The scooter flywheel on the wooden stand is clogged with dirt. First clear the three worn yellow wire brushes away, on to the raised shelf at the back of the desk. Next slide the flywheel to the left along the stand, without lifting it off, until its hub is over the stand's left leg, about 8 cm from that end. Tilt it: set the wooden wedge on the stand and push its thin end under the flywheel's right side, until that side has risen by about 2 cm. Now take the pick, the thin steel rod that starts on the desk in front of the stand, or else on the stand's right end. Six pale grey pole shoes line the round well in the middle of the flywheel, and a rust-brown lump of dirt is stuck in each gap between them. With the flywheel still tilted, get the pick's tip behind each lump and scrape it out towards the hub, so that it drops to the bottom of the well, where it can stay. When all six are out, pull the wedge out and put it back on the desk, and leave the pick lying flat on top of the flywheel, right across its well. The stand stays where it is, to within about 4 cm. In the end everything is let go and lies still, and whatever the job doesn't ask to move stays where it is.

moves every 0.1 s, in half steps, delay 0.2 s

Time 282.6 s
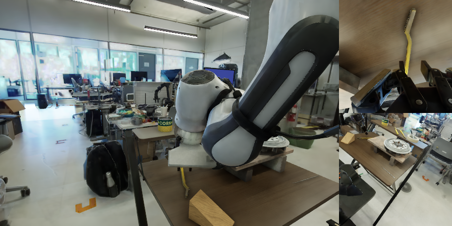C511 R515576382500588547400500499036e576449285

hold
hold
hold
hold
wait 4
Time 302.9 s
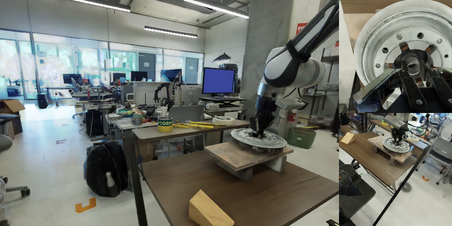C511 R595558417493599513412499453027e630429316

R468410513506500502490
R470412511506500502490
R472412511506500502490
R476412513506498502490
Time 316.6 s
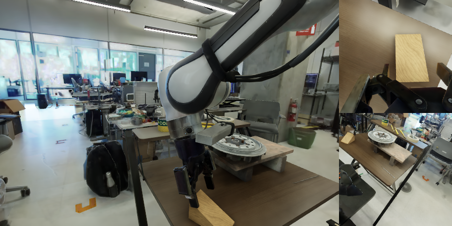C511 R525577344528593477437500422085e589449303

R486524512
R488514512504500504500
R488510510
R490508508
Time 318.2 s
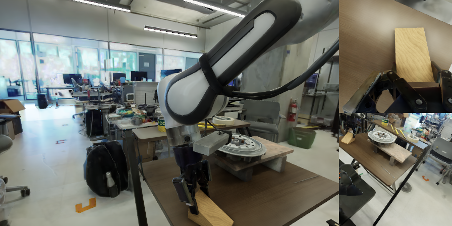C511 R524583346526594478437499422061e588453304

R506502498
R506502498
R506502498
R506488498
R506474498
R506436498
R506400496
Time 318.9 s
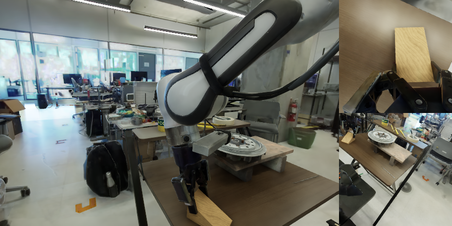C511 R523583346526594479438500422061e588453304

R512356500498504498490
R522326497498508496490
R548328509496522496490
R571344520496536498490
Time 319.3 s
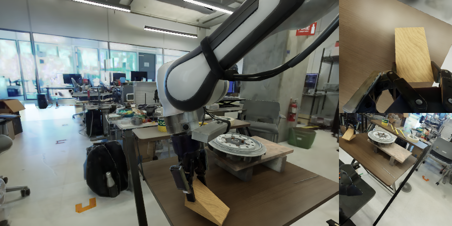C511 R522576348525595481438500421061e589449303

R603380543498556502490
R628410562500570504490
R642432576502582504490
R643444582506586506490
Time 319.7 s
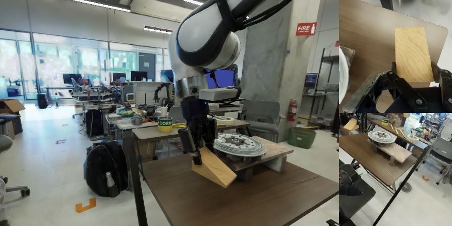C511 R526555355522596481429502429061e596435301

R637446582508588508490
R630444580508590510490
R624442580506590510490
R622442580504590510490
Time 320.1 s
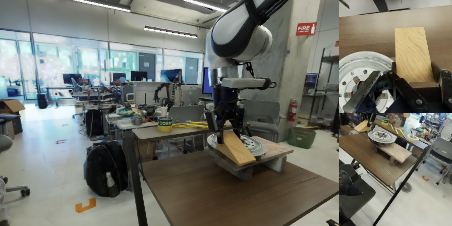C511 R551547373510597479405503468061e609425304

R619442584498588510490
R617444587494588510490
R613446589490588512490
R609446595486588514490
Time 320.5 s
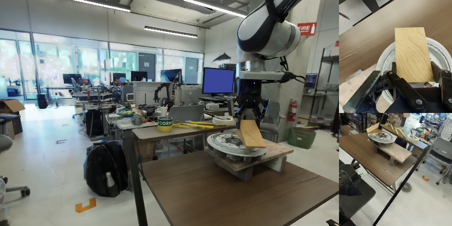C511 R572541389498598482401500511061e619420305

R605444599484588514490
R601444603482588517490
R595454605482584517490
R589466605480580517490
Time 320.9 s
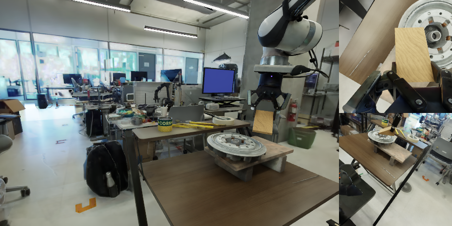C511 R593534404485598484415495553061e628420308

R569504590482566515490
R548536577484556514490
R518586551486536512490
R495622532488524510490
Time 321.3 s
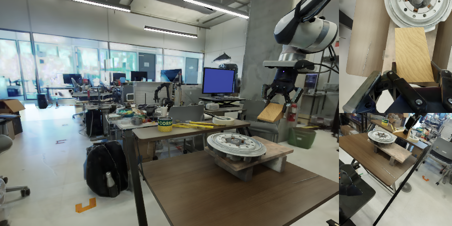C511 R611531419474596488442494581061e634425314

R475632519492514508490
R462630513494508508490
R452596507496506508490
R444564504498504508490
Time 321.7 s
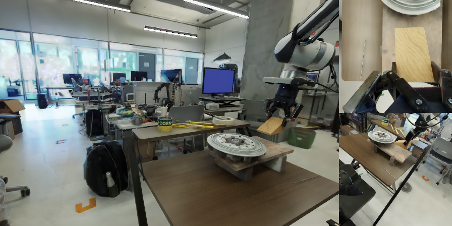C511 R615549421472595488452497588061e636435320

R444528504498502508490
R448506504498502508490
R458492505498504510490
R466490507498504510490
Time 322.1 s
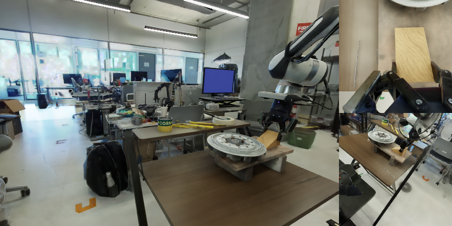C511 R611561420472595487452498588061e634441323

R472490507498506510490
R474490507496504510490
R474490505496504508490
R474490505496504508490
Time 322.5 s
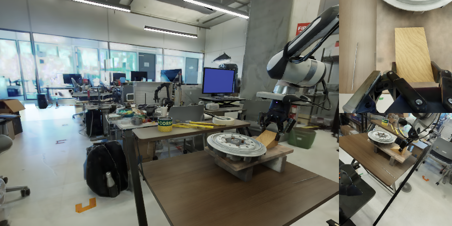C511 R610561421472595488452497588061e633441323

R478492503496504508490
R484496500496502506490
R494498498496502504490
hold
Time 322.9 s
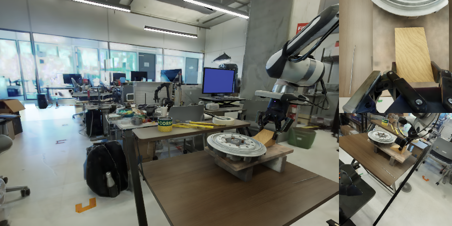C511 R607560421470595488453496588061e633441323

hold
hold
hold
hold
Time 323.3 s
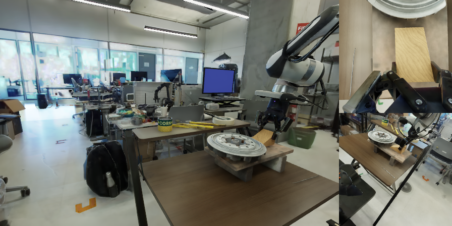C511 R607560421468594487454496589061e634442323

R486504492
R474512485
R463520479
R459526475
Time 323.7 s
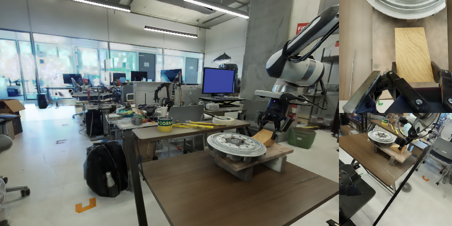C511 R606560421468594487454497589061e634442324

R461526473
R463524475
R467514475
R463514469
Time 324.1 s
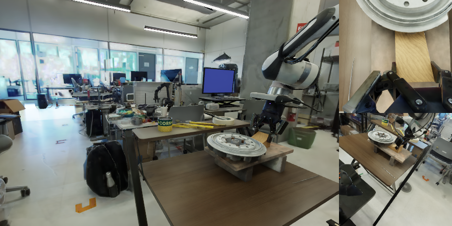C511 R600562419467593485453497588061e632443324

R461510465
R461508463
R467508463
R475508465
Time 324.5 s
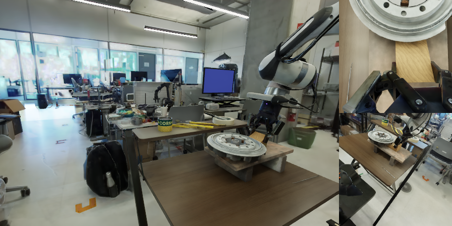C511 R595562418467593486454497589061e630442323

R471508463
R465508461
R459508457
R455506455
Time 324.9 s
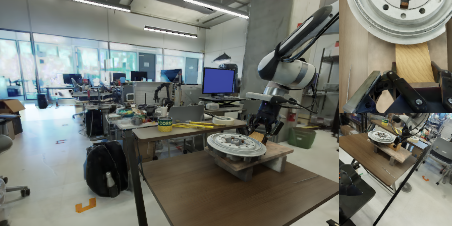C511 R595562417467594487454496589061e630442323

R457506455
R461506457
R465508459
R467508461
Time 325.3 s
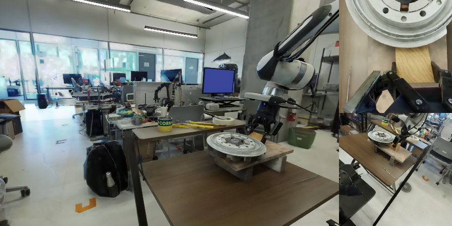C511 R593563417468594487454496589061e629441322

R467508461
R500500500
hold
hold
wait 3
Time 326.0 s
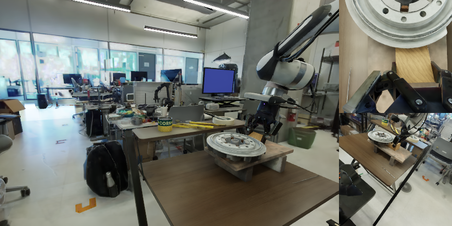C511 R593563417468594487454496589061e629441322

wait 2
R478500489
R459504479
R457506477
R449506468
R443508460
R449508460
R451506455
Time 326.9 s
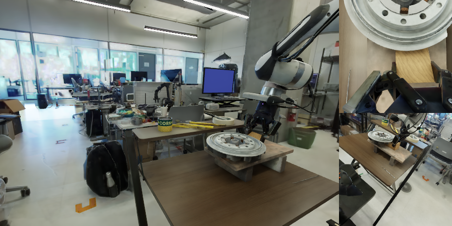C511 R591563416469594487454497589061e627441322

R453510451
R452512449
R454512449
R450510445
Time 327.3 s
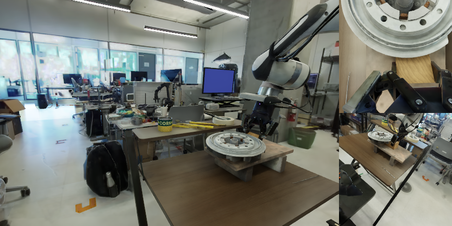C511 R589563416469594488453496588061e626441321

R446508442
R442508438
R440506436
R444504438
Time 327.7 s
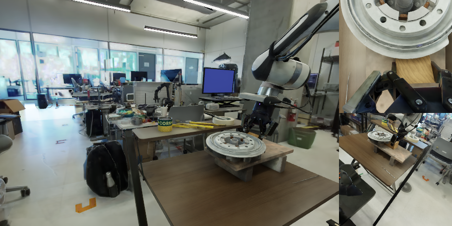C511 R588563415470595488453496588061e626440321

R452504441
R458504445
R462504447
R464504449
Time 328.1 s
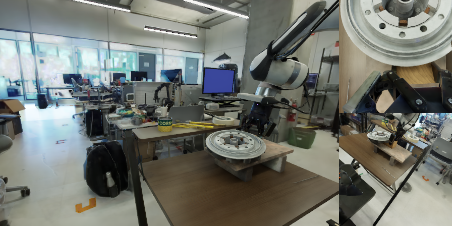C511 R585563413470595489454496589061e624439320

R500500500500500500490
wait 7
R500500500500500500518
R500500500500500500518
R500500500500500500518
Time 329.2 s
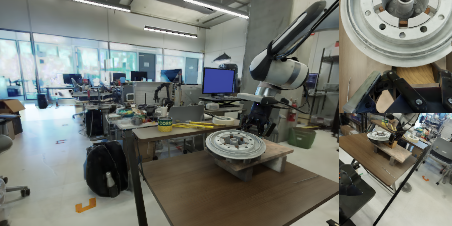C511 R585563413470595489454496589061e624439320

R502502500500500500511
R508504498
R508504498
R508504498
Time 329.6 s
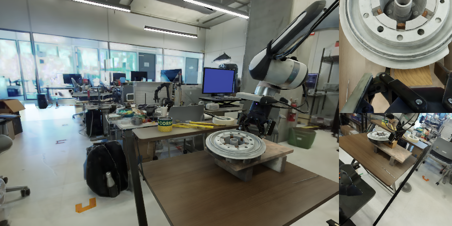C511 R584562414470595489454496589079e624439320

R506502498
R504502498
hold
hold
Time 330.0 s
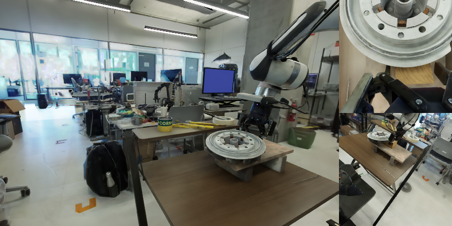C511 R585563414470595489454496589079e624439320

hold
R500486498
R500474498
R502442496
R506410494
R526394483498504504500
R549390472496510508500
R584422447492516516500
